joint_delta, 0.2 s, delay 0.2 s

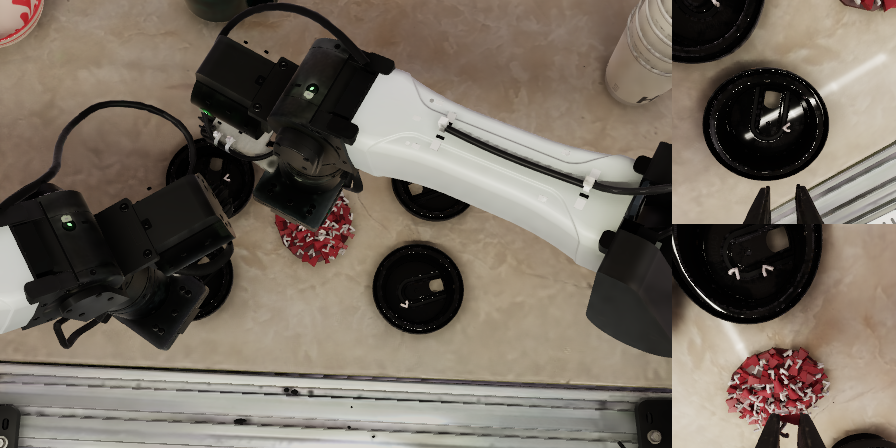R joints 60 135 122 -71 0 -1, 237 21 61, 3 7 -100, 88 -48 -1, 13. L joints -61 89 56 -50 2 -27, 129 151 60, 3 -11 -99, -57 -81 8, 18. Camera 1 6 860, 24 -2 -97, -1 -100 1

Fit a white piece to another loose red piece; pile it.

R504530509473505510497 L498504498483481499501
